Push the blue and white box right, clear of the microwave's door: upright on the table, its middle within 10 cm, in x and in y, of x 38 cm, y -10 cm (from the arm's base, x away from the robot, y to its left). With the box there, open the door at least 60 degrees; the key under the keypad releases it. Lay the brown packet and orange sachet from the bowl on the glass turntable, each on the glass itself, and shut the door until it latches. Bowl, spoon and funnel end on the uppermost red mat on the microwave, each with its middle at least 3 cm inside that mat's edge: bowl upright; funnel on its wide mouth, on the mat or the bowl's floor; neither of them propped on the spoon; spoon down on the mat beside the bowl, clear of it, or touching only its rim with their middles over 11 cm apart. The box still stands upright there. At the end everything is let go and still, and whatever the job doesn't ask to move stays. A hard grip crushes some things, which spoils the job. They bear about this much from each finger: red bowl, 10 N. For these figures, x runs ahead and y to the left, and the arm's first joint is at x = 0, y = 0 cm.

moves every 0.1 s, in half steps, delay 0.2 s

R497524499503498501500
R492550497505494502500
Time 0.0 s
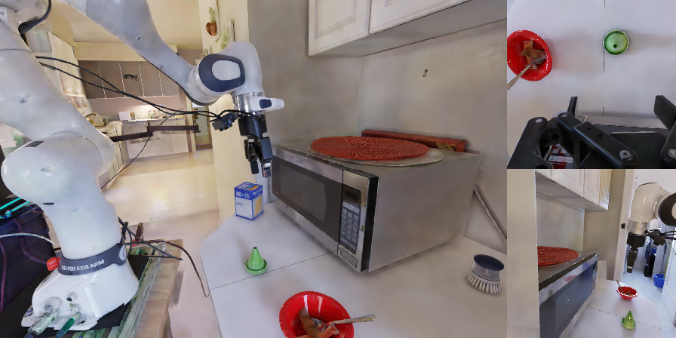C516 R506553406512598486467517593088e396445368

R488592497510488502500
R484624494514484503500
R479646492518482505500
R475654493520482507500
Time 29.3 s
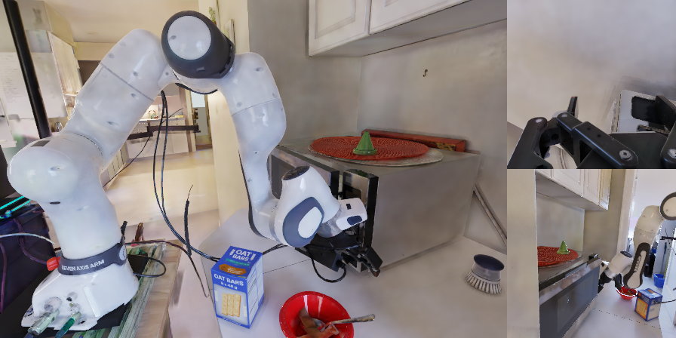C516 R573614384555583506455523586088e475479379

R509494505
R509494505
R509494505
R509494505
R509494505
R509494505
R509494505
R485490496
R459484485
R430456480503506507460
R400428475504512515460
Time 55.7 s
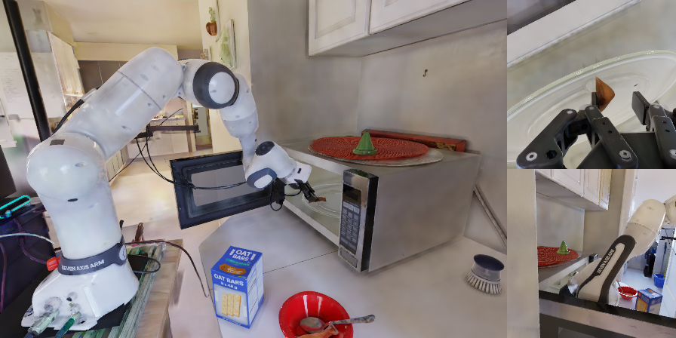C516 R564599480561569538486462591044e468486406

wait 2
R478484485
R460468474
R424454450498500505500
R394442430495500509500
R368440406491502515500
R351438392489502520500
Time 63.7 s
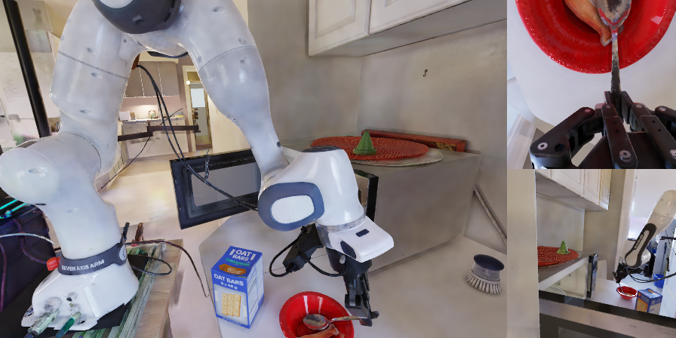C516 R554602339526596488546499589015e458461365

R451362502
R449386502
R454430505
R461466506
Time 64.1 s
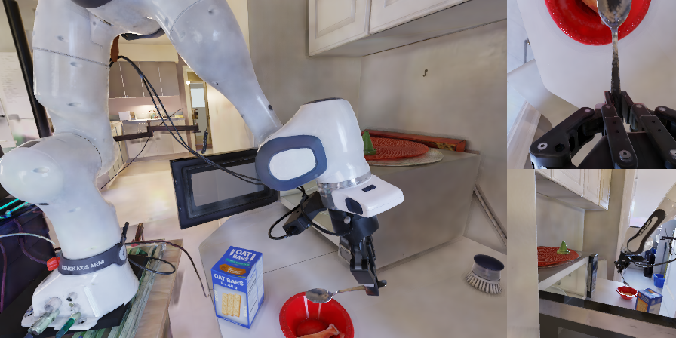C516 R553582338527596488546498589014e446453364

R467490505498502505490
R474500505496502506490
R477500503496502506490
R484496503
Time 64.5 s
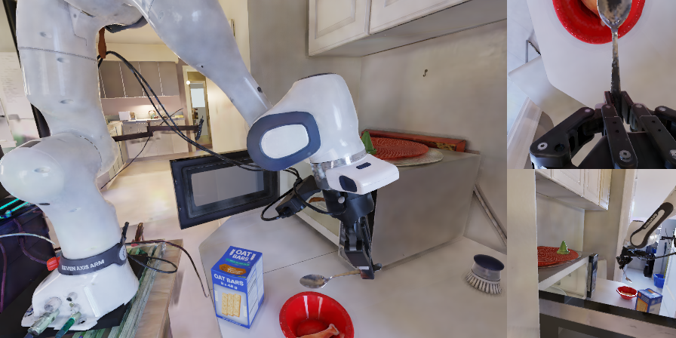C516 R550578338526596488545499589014e440450363

R490492502
R494492501
R497494499
hold
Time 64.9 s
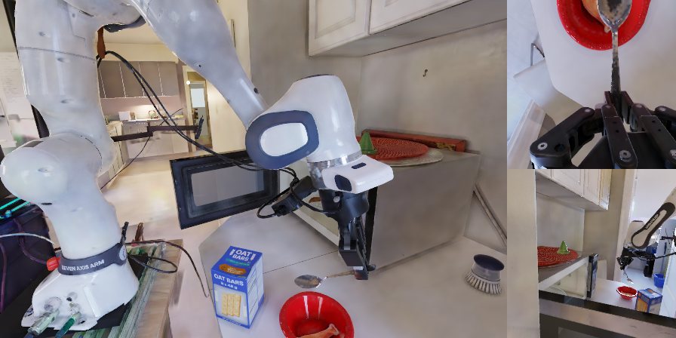C516 R548577339524596487546500589014e439449363

hold
hold
hold
hold
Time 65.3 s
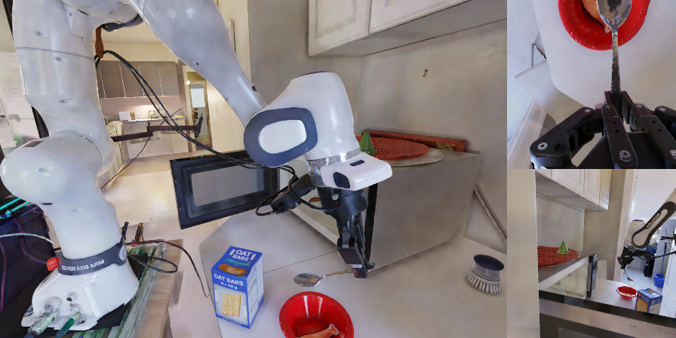C516 R548577339524596487546500589014e437449363

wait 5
R498484525504508500490
R492466551507516501490
R483434592515528504490
R479406622519536505490
R474386637522542506490
R469378642524544505490
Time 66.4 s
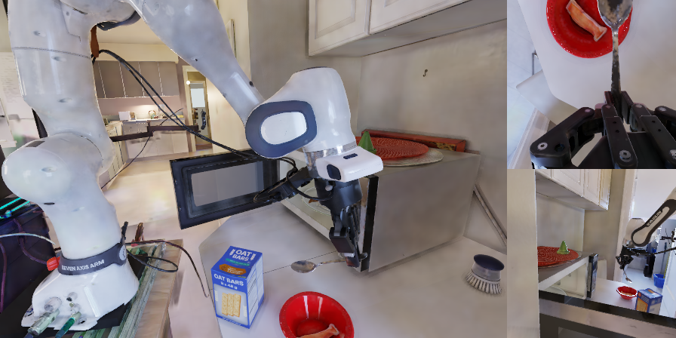C516 R546572349520597489556497583014e433447364

R468380642524546505490
R468384642527548506490
R471390645527548506490
R474394648527548508490
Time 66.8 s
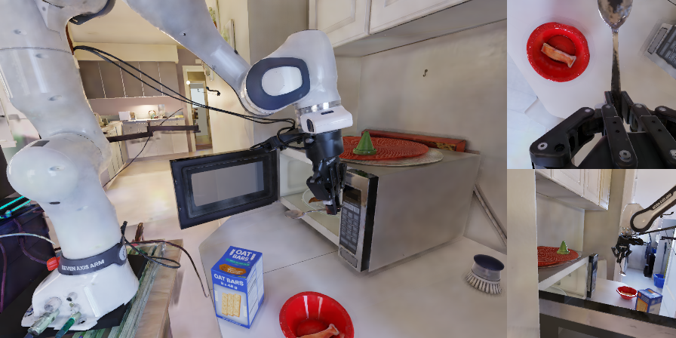C516 R542555370516599495573491567014e422445364

R488402653527548508490
R498408658528548510490
R518420662529548512490
R533432667528548514490
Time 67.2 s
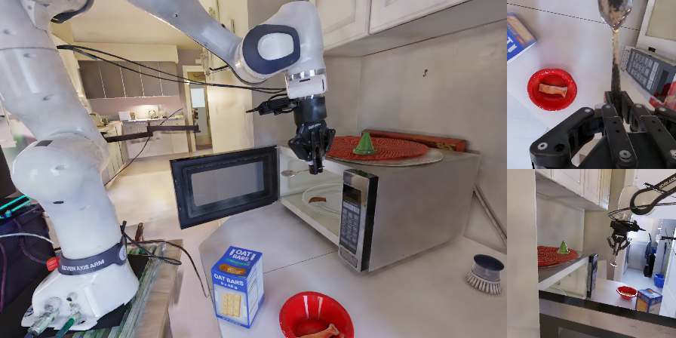C516 R538540392514599502588487546014e417444365

R555448668526548515490
R574464671525546518490
R592482669523544518490
R605494668521542519490
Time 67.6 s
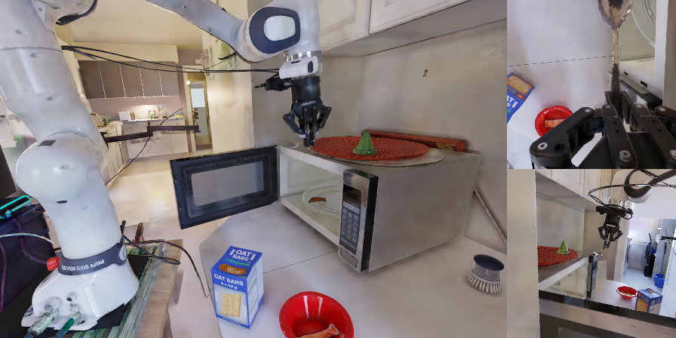C516 R541529414511599511596487523014e422445369

R611500668521542519490
R616502668522540521490
R616510663521538519490
R616516657521534517490
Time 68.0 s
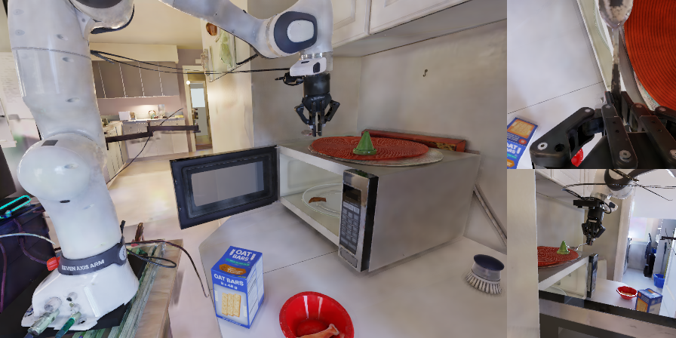C516 R553527436508598517600492501014e438450378

R606542631517526514490
R595562605516518511490
R575572574513510510490
R560570553509506507490
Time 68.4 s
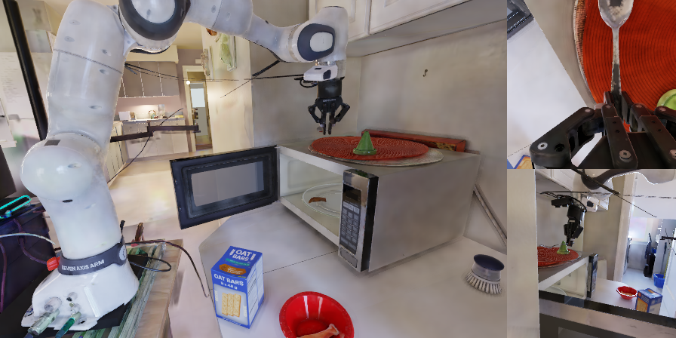C516 R566531453505598521599498486014e453460387

R541554539511504504490
R526540530511502504490
R518522527512502502490
R515510524512502502490
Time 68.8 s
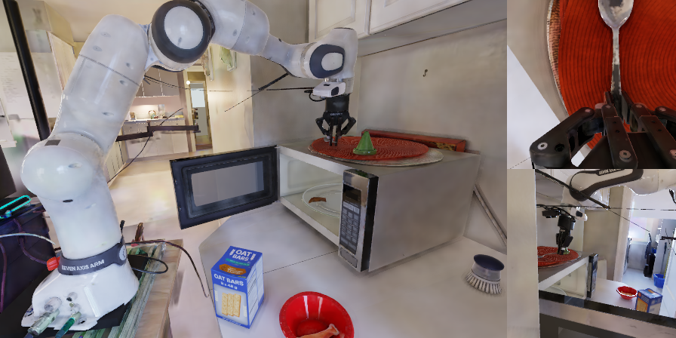C516 R572542457503598521599500484014e461468391

R514502522511502500490
R514502522511502500490
R514504522512502502490
R513504520512502502490
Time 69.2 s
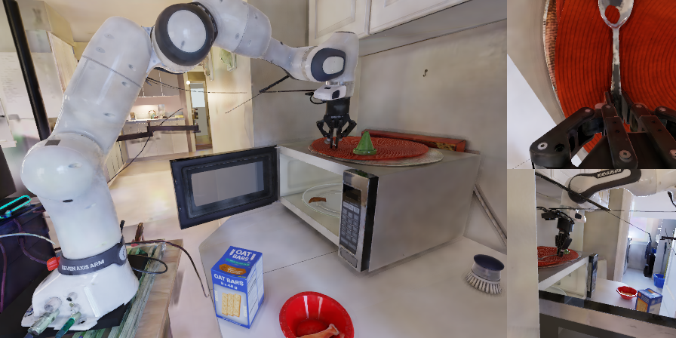C516 R572542457503598521599501484014e462469392

R512504517509500501490
R511504510
R507504506
R503500503
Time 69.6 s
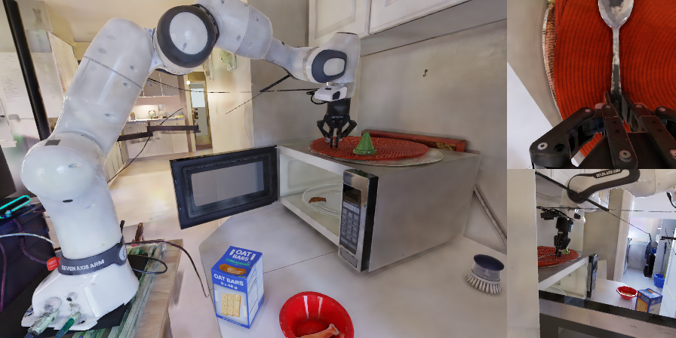C516 R573543460503597525598502482014e463470392

hold
hold
hold
hold
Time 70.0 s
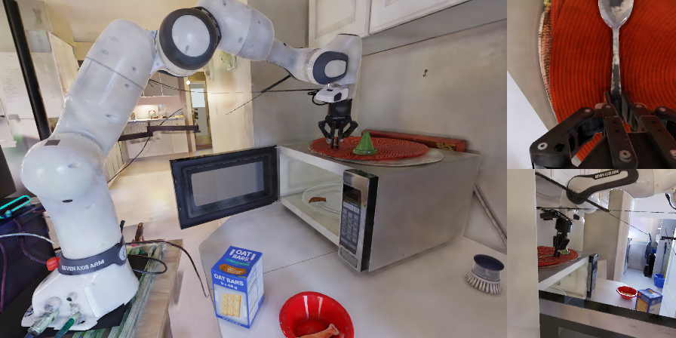C516 R574543460503597526599501483015e463471392

R497500497
R497500497
R497500497
R497500497
R497500497
R497500497500500500517
R497500497500500500517
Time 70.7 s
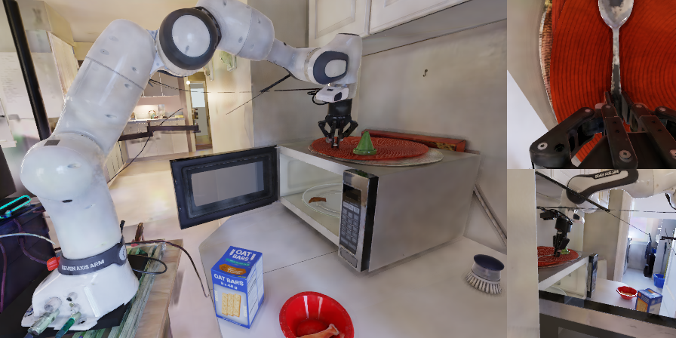C516 R574543460503597526599501484015e463471392

R497500497500500500517
R496500500500500500509
R496500500
R496500500
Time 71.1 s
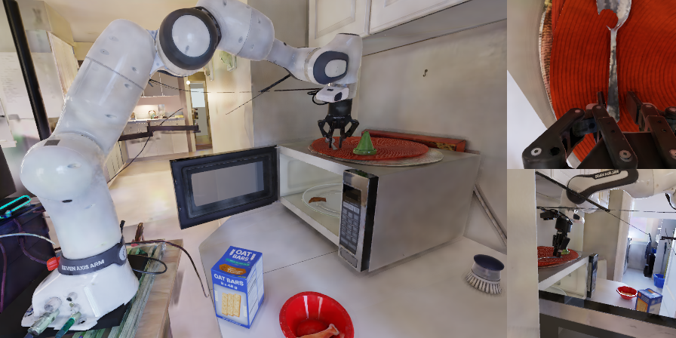C516 R574543460503597526599501484032e463470392

R497500497
R497500497
R497500497
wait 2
R500468500
R502440499
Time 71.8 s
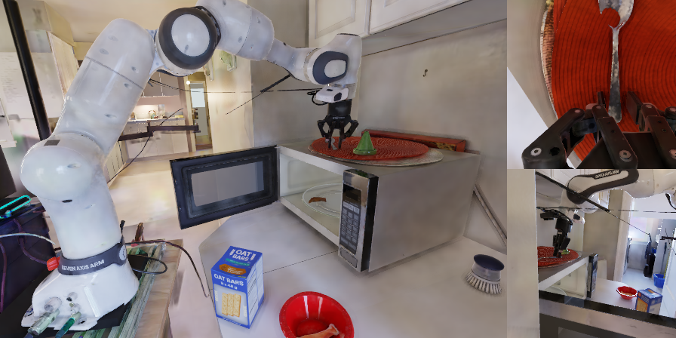C516 R573543460503597526599502484032e463470392

R482414477497488497505
R463400455492474497505
R431426414486452493500
R406460384480436489500
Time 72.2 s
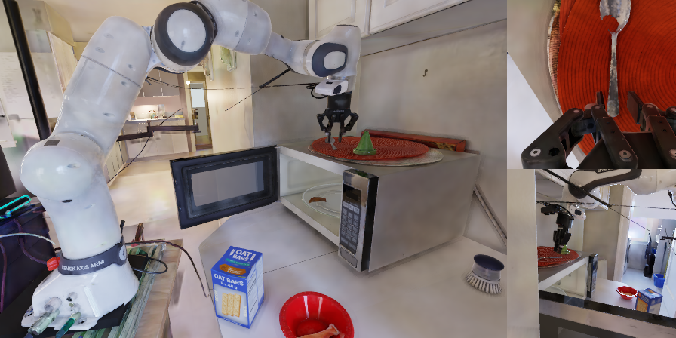C516 R572533459503596527599500488037e459466390

R385492358477426488500
R370508349475422487500
R368516346476420484500
R371518347477418482500
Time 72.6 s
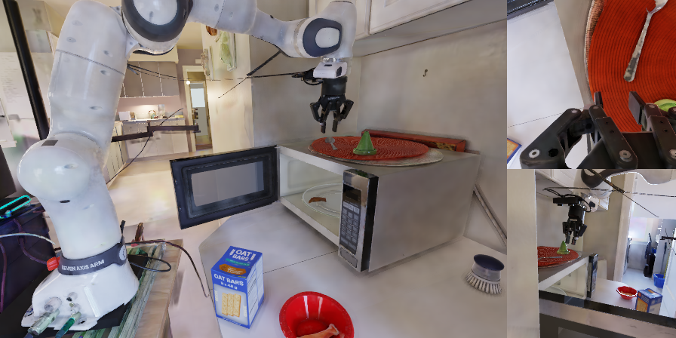C516 R560528442500598520597495523037e448456382

R381530344477418482500
R390540340478418483500
R410556341478420485500
R427568340481422486500
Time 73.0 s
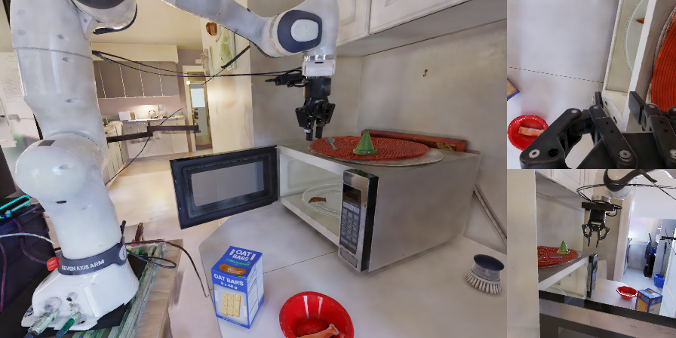C516 R542531421501599511578493562037e431447373

R450584343482426488500
R467594349481430491500
R483600355482434493500
R495604361482436495500
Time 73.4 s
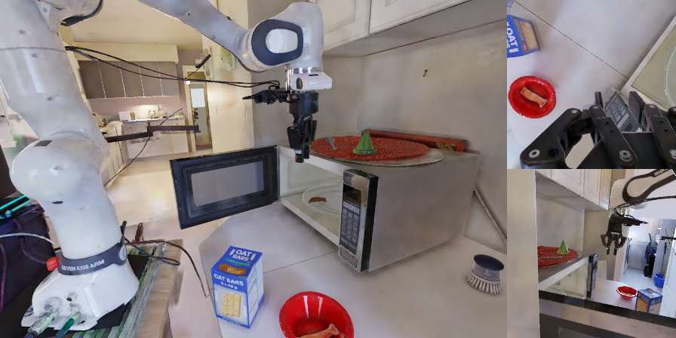C516 R532544398502600505549495587037e419444367

R502604362482438495500
R508604362481440495500
R512606362481440495500
R516610365481438497500
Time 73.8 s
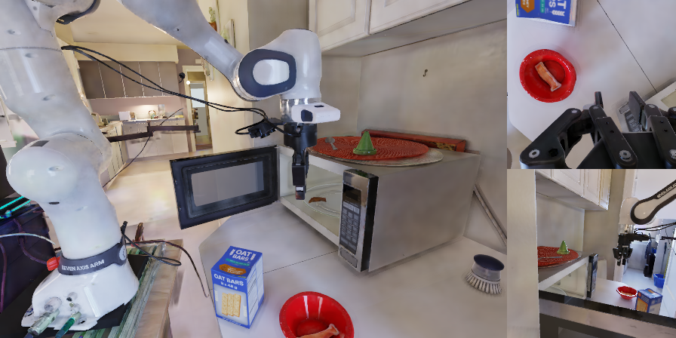C516 R528563375503600498517501599037e420444364

R518612364480438498500
R521612362480438498500
R528618379481446497500
R536626397484454498500
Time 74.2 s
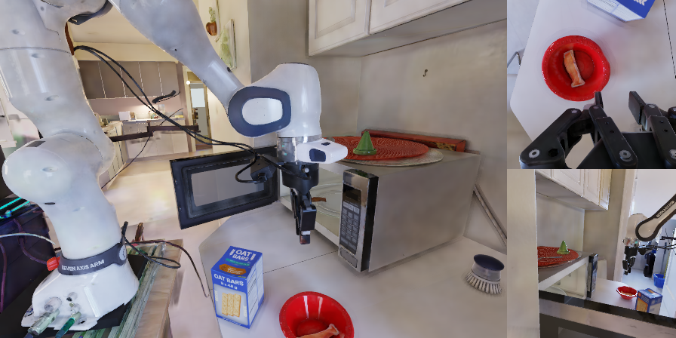C516 R526578359505600493490507599037e426446364

R543616433487468499500
R549606462489478500500
R549570481491488499500
R549536488493492499500
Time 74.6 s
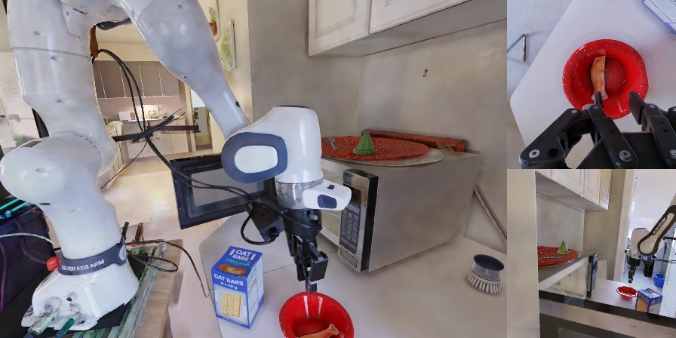C516 R526596348507599490473511596037e438449364

R548510490495494498500
R546498491495496498500
R542494491495496498500
R538496492
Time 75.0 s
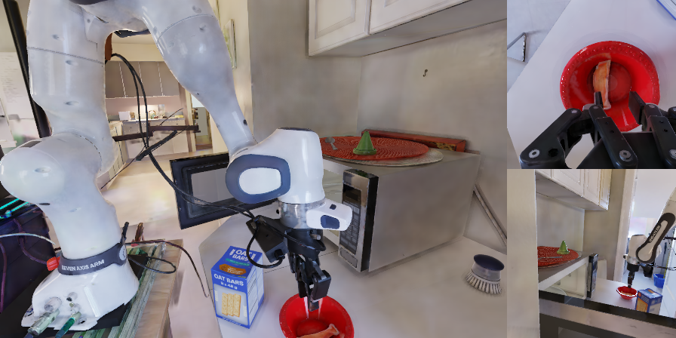C516 R527601347507599489472512595037e445452365

R532498493
R522502495
R509504496
R501502497
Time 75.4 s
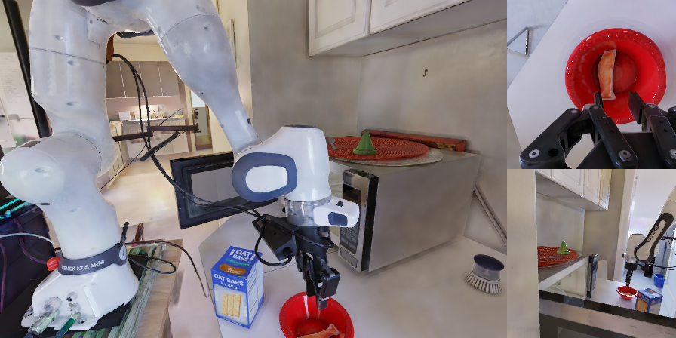C516 R532600347509599488470514595037e446453365

R497500497
R495498498
R496496500
R496496500
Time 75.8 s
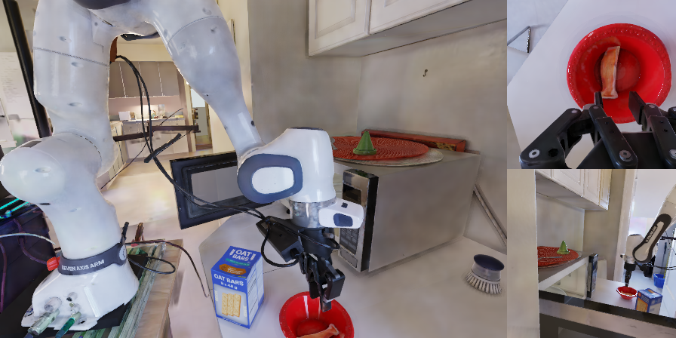C516 R532601346507599487469515594037e448454365

R496496502
R496496502
R496496502
R496496502
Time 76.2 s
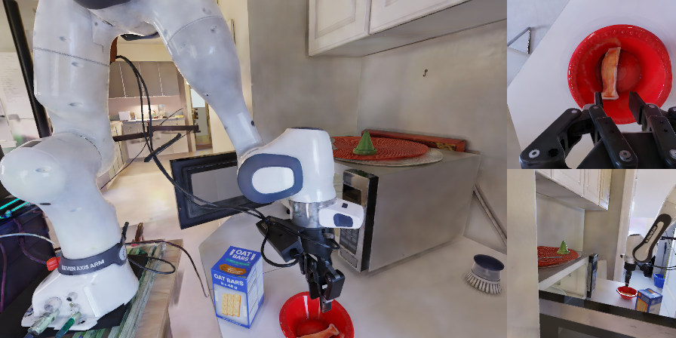C516 R532601346507599487470515594037e448454365

R496496502
R495522498502498499500
R493546494500496500500
R492574492499492498500
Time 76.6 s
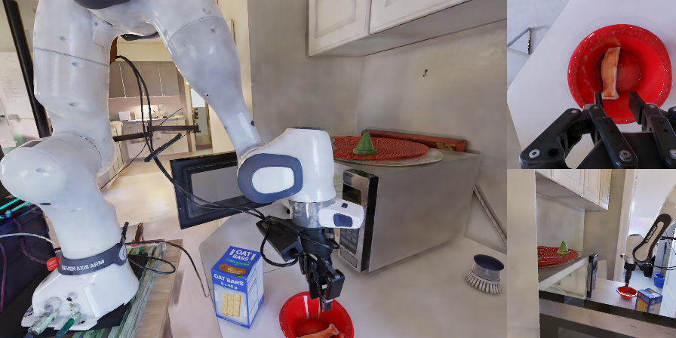C516 R532601346507599487470515594037e449454366

R497598488498490496500
R501602487498490496500
R503596486499492498500
R509580485499494498500
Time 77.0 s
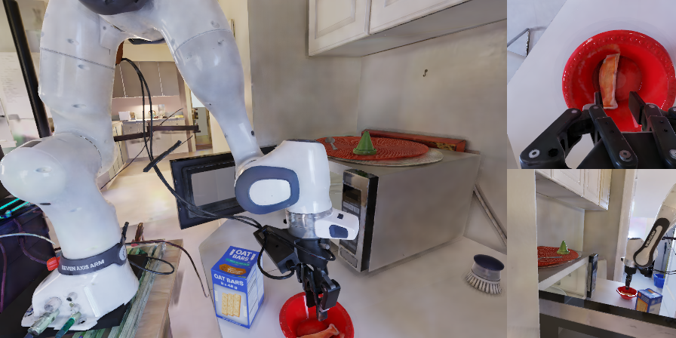C516 R530610346507599486469515594037e454457366

R517566488501494497500
R520546491501494497500
R519532494503494497500
R517520495503496497500
